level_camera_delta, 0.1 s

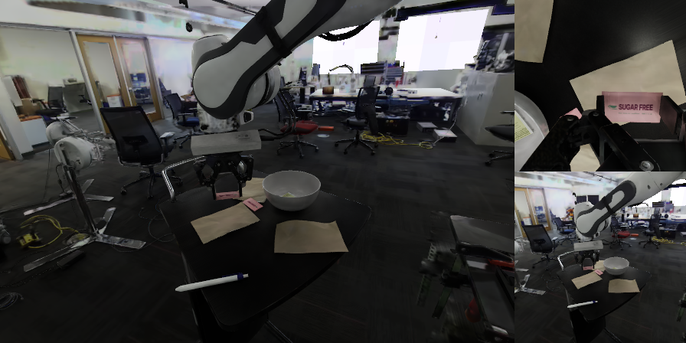R -90 303 529, 0 100 -1, -99 0 -16, 60. Camera 401, -2 42 91, 100 5 0

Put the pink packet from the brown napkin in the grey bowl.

R501502500500500500484
